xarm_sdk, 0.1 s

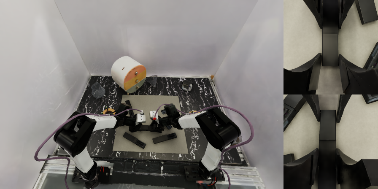R 264 -36 23, 0 88 -47, 100 0 0, 34. L 264 34 30, 1 -82 -57, -100 0 -1, 33. Camera -81 8 817, 62 2 -78, -1 -100 -3
right.set_servo_cartesian([264.1, -35.9, 22.7, -179.6, -61.7, 89.7])
right.set_gripper_position(325)
left.set_servo_cartesian([264.3, 33.7, 30.1, -179.2, -55.0, -90.5])
left.set_gripper_position(321)

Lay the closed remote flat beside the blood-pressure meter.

right.set_servo_cartesian([264.5, -34.8, 24.7, -179.8, -61.9, 90.1])
right.set_gripper_position(173)
left.set_servo_cartesian([265.0, 33.2, 28.4, -179.0, -54.6, -90.7])
left.set_gripper_position(174)
